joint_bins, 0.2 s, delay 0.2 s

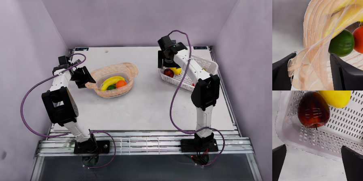R joints 23 118 114 -62 22 24, 444 -163 172, 51 -19 -84, -12 -98 14, 82. L joints 18 100 76 -45 28 -9, 369 334 119, 44 -35 -82, 24 -84 49, 51. Camera -180 34 949, 51 1 -86, -1 -100 -2

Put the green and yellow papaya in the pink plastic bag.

117 138 141 116 134 135 251 128 128 128 128 128 128 35
